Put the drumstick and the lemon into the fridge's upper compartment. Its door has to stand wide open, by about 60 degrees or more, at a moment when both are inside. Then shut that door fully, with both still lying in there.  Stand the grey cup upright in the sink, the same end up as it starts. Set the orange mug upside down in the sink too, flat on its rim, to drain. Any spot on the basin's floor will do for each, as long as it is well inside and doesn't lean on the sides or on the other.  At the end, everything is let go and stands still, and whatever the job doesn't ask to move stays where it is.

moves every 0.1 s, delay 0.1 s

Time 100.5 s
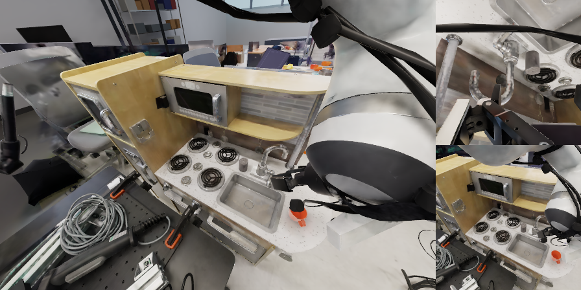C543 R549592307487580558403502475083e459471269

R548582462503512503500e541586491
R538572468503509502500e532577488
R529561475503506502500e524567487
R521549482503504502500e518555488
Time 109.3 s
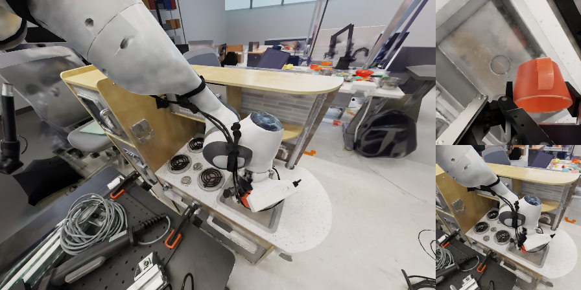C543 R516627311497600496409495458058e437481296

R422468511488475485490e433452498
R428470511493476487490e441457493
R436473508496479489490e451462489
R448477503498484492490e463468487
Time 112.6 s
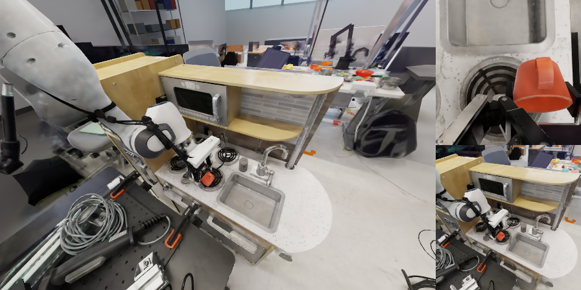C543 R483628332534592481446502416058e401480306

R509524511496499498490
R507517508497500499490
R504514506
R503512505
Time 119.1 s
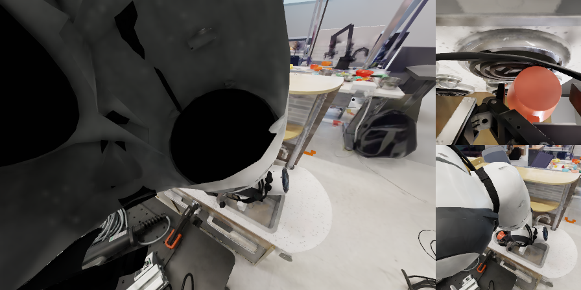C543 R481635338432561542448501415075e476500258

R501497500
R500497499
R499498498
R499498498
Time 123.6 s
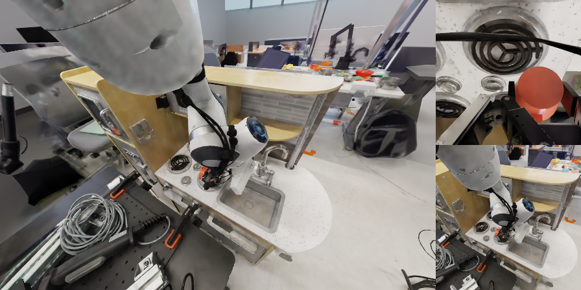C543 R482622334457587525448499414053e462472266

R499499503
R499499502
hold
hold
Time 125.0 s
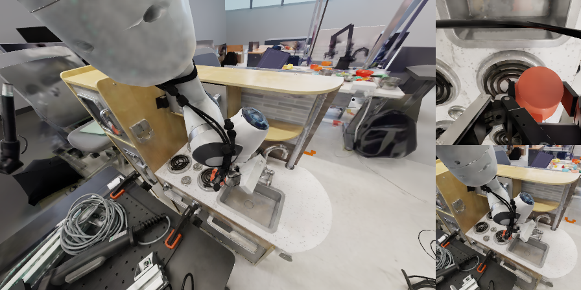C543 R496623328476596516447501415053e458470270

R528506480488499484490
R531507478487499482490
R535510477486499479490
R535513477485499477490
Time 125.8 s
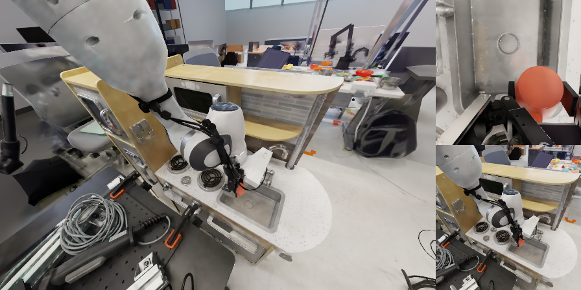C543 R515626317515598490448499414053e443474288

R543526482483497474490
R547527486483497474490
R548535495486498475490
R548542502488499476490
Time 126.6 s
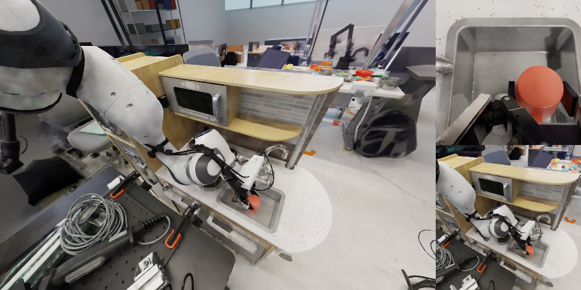C543 R531641311551579468448499415053e424508309

R523536505496500492490
R518532504497500495490
R514527503497500496490
R512523502498500497490
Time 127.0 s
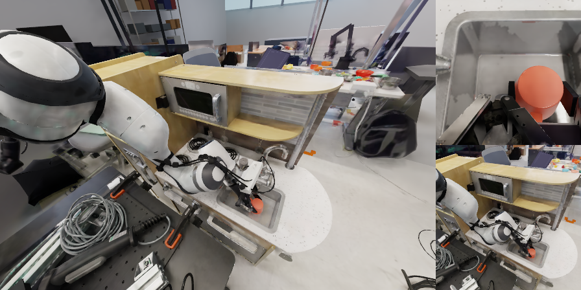C543 R535651312557575466448500414053e423522309

R510517501e508520494
R509512500e508514495
R508508500
R508506499
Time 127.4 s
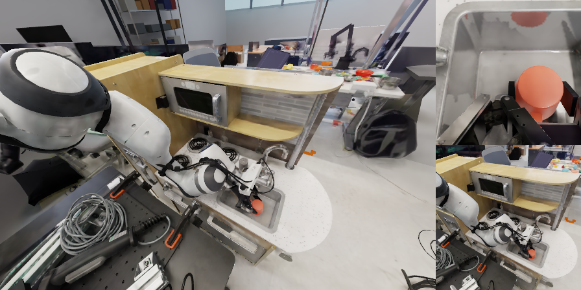C543 R536654312559574466449501414053e423526308

R507506499498501500514
R507506498498501500512
R506506499498501500512
R505505499499500500506
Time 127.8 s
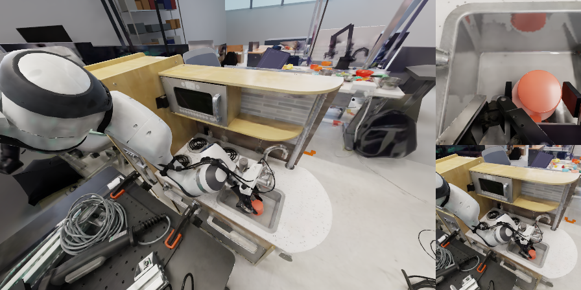C543 R537655312558573465448500415063e424527307

R503503499
hold
hold
hold
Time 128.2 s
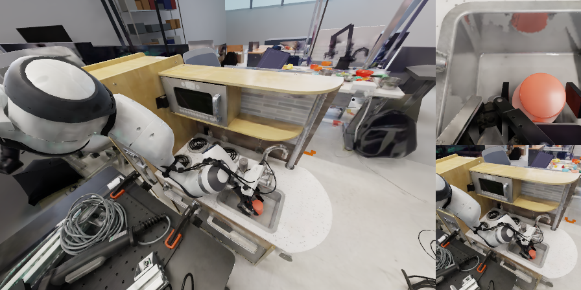C543 R538656312558573464448500415065e425529307

R499498501
R499498500
R499498500
R497495501
R496492501
R493486502
R490481503
R485473502501502501500
R481465500501502502500
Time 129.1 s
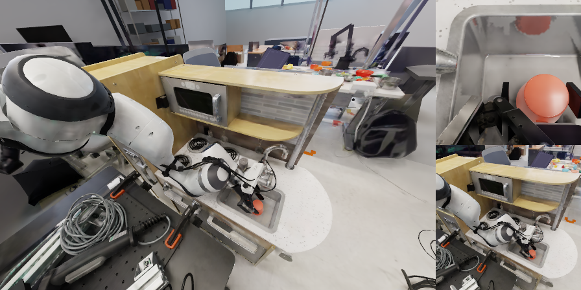C543 R539654314559573465449500414065e424527307

R476457495503504504500
R473451490505505506500e492432507
R468444481508508509500
R464439475511509512500
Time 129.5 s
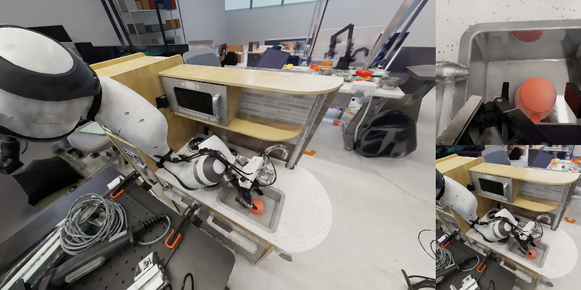C543 R536644314558573464445503416065e422517309

R458436470513510515500
R454435468515510517500
R454439471516509517500
R455444474516508516500
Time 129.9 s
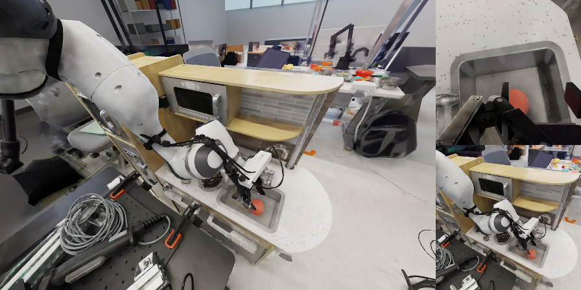C543 R532627305548580465435506424065e423496307

R462461484513504513500
R468477493509501509500
R474490500506499506500
R479498502504497504500
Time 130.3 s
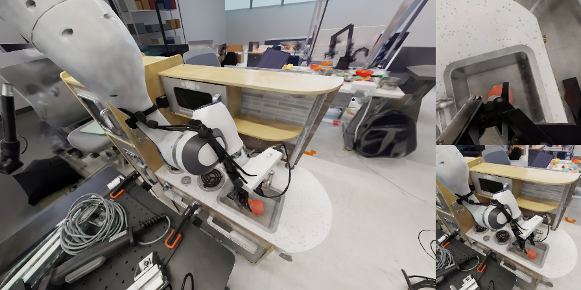C543 R526615300538587470429507430065e427476299

R484502502503497503500
R487501501503497503500
R491499501502498502500
R495497501502499502500
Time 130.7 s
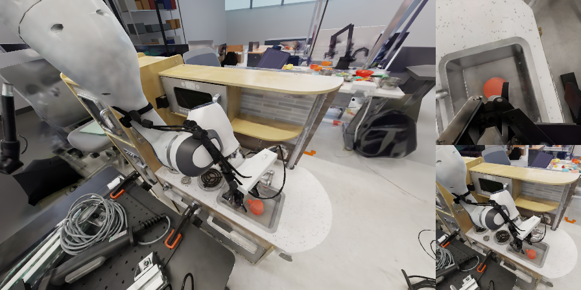C543 R522616300537589472430506429065e427474298

R498496501
R499498501
hold
hold
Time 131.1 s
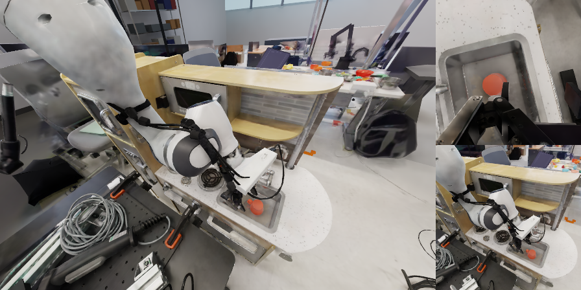C543 R521615300536590473430506428065e427472297

R501502500
R501502500
R501502499
R502502499
R502502499
R502502499
R502502499
R502503501500501499500e500503502
R501505505503503498500e501504502
R501507511506507497500e504505502
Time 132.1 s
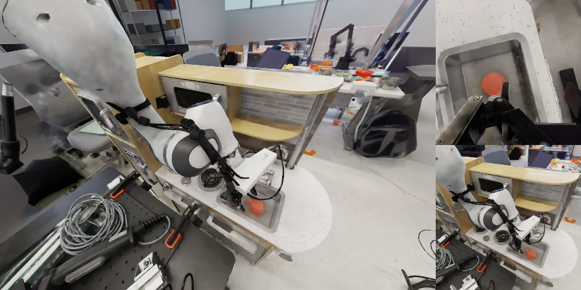C543 R521615300535590474430507429065e427472297

R500511519511512495500e507507501
R499514525515517494500e510509501
R499517532519522494500e513511501
R499519537523526494500e515513500
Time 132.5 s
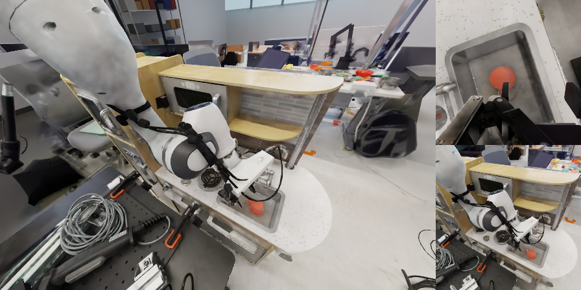C543 R519617305536591479424516438065e429473296

R500519543526530494500e517515500
R500518546528533494500e519516499
R500516548530536496500e520516499
R499514550532537497500e521516498
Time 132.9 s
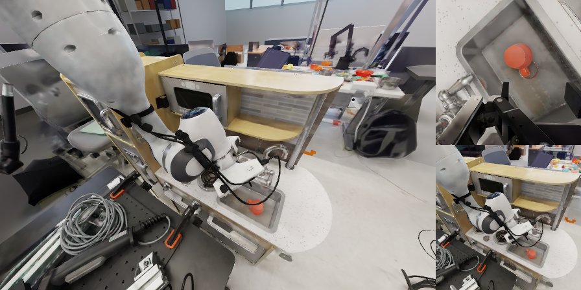C543 R518622317537593493411533468065e433475296

R500511551534538499500e521516497
R500508551535539500500e521516496
R501504549535540502500e521516496
R502501547534539503500e519516496
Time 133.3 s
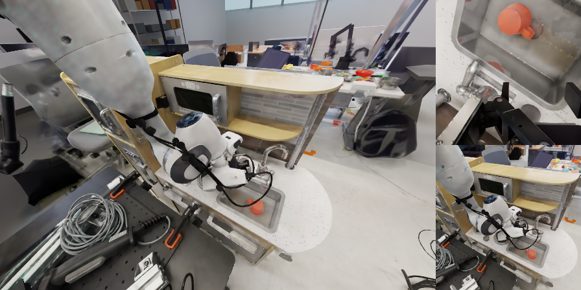C543 R516624330539591510409538515065e439478294

R503498545533538504500e518515496
R504496541532535505500e516515496
R504495537529532506500e515514496
R504495532526528506500e513513497
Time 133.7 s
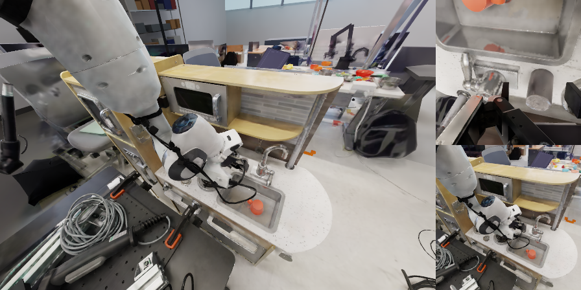C543 R516621342543587524421523558065e443481292

R504496528523523505500e512512497
R504497523518518504500e510511498
R503500517513513503500e507510499
R501502512508508503500e505508500
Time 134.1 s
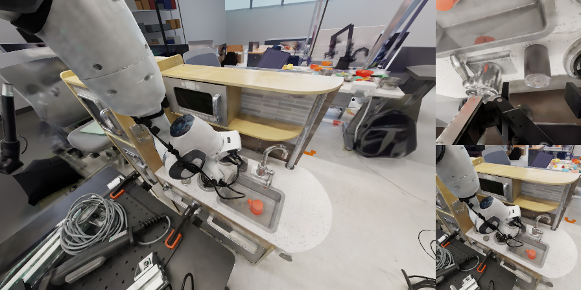C543 R517619348546583532436506577065e446482291

R501503509505504502500
R500504508503502501500
R500504507
R499504508
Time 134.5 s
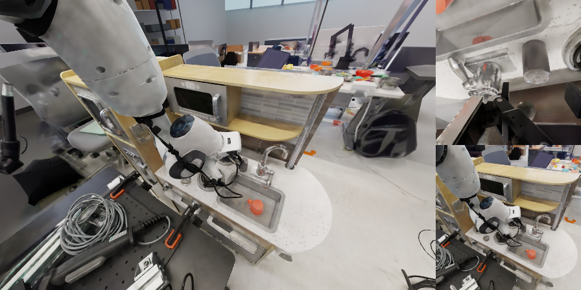C543 R518618349546582533440502580065e447483290

R499504507
R500503505
R500502503
hold
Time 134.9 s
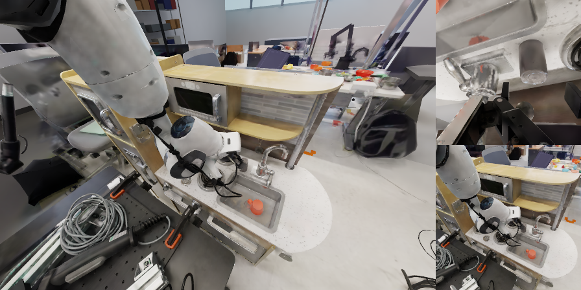C543 R518619351546582534441500580065e447484291

hold
hold
hold
hold
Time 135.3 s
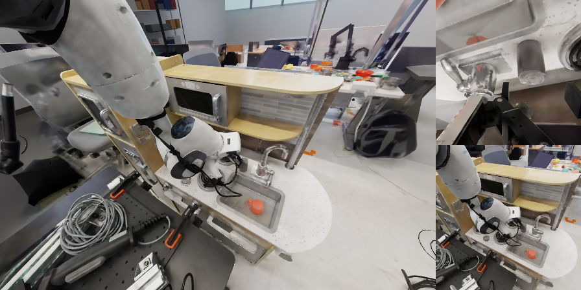C543 R518620351546582534440500580065e447484291

R501499498
R501499498
hold
hold
hold
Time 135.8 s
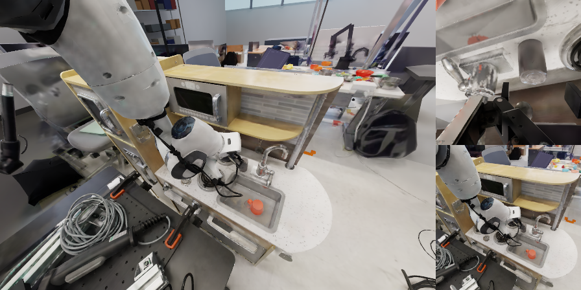C543 R518620351546582534440500580065e448485291

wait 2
R503509505
R507518510
R514529515
R519539518
R519539518
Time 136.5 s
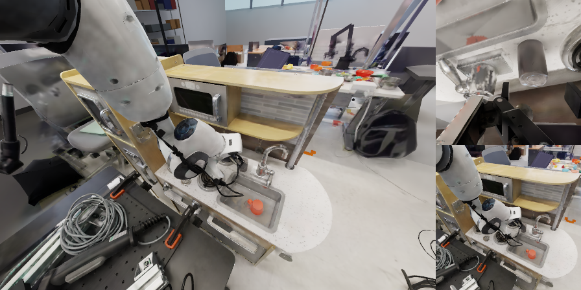C543 R520623353546582534440500580065e448488292

R518536517
R515528514
R512522513
R508514510
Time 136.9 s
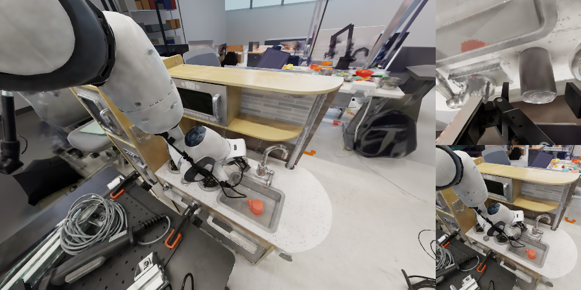C543 R524631356546582534440500580065e450497294

R505509507
R503506505
R502505504
R501505503499500501460
